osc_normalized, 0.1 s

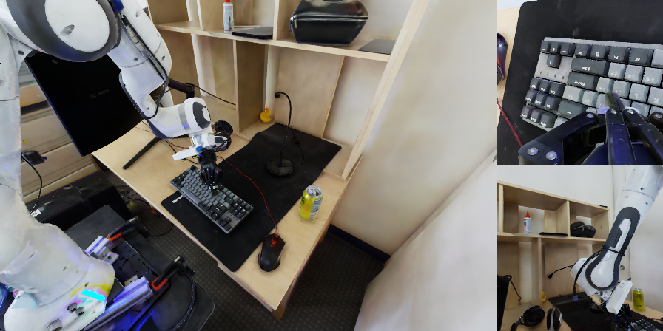R 434 -64 54, -38 -52 -77, -9 85 -52, 0. Camera 94 -467 628, 61 44 -65, 58 -81 -1

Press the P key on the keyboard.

[0.001, -0.001, -0.008, 0.000, 0.000, 0.000, 1.00]
